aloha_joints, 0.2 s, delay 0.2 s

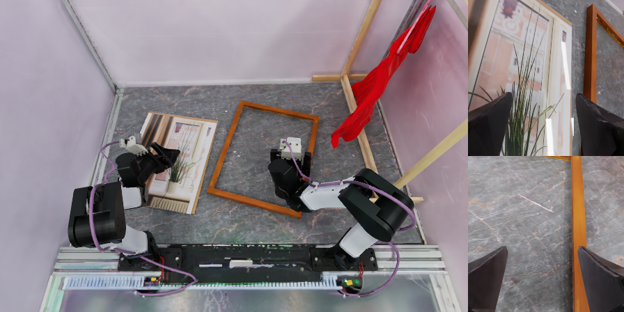R joints 45 92 29 35 58 14, 330 -169 76, 93 -26 -26, -22 -96 17, 77. L joints 10 85 17 50 29 -31, 349 269 80, 90 -33 -27, -9 -77 63, 70. Camera -163 10 952, 50 3 -87, 0 -100 -3
[0.179, 1.489, 0.293, 0.867, 0.505, -0.543, 0.80, 0.779, 1.605, 0.508, 0.605, 1.006, 0.249, 0.88]

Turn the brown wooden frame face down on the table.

[0.227, 1.521, 0.359, 0.865, 0.665, -0.792, 0.74, 0.863, 1.809, 0.907, 0.160, 1.062, 0.556, 0.87]
